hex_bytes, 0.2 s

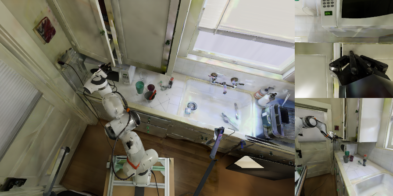R -318 1104 888, 34 23 91, -94 0 35, 0. Camera 1493, 1 89 45, 100 -1 0

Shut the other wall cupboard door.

7E07F78AF800800800FFF
